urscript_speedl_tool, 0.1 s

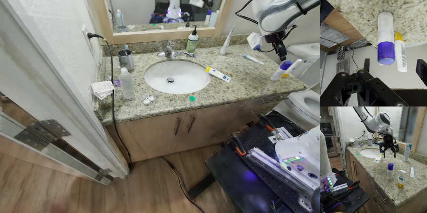R 657 346 642, 68 71 -17, 24 0 97, 71. Camera 495, 2 78 63, 100 -3 0

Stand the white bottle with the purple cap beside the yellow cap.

speedl(in_tool([0.007, -0.002, 0.028, 0.00, 0.00, 0.00]), a=5)
rq_move(46)
